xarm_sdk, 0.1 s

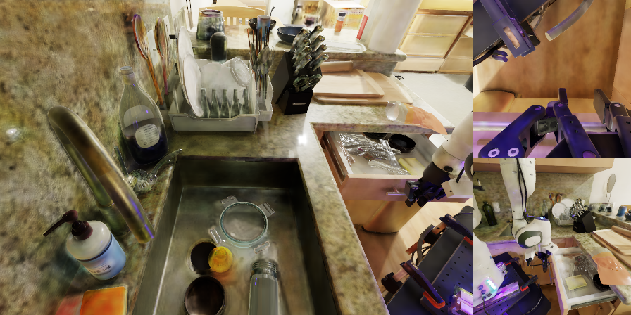R 286 -116 64, -1 0 -100, 59 80 0, 35. Camera 277 616 650, 58 -45 -68, -59 -81 3
arm.set_servo_cartesian([285.7, -116.5, 64.2, -180.0, -0.4, 143.5])
arm.set_gripper_position(338)

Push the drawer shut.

arm.set_servo_cartesian([286.1, -118.2, 63.8, -180.1, 0.2, 143.4])
arm.set_gripper_position(334)
